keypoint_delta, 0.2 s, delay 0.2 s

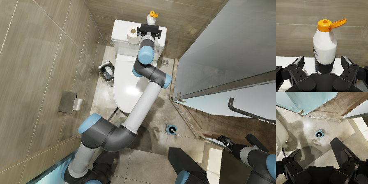R 468 742 -199, 0 100 0, 66 0 -75, 85. L 71 749 487, 11 51 85, 99 0 -13, 80. Camera 1642, 0 99 12, 100 0 0

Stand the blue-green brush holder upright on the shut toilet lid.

L491442429505498500496500501
